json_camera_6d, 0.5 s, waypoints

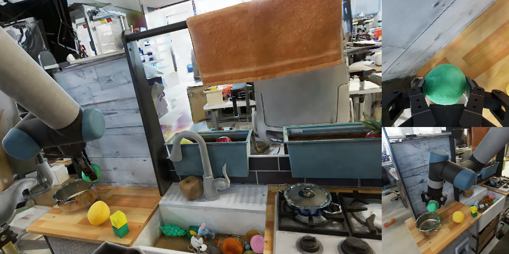R -341 151 799, 19 78 59, 54 42 -73, 55. Camera 428, -19 -93 -30
{"arm": {"position": [-0.341, 0.151, 0.799], "rotation": [0.819, -0.462, 0.340, 0.539, 0.421, -0.729], "gripper": 0.055}}

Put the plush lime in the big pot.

{"arm": {"position": [-0.433, 0.171, 0.798], "rotation": [0.871, -0.244, 0.426, 0.491, 0.476, -0.730], "gripper": 0.015}}
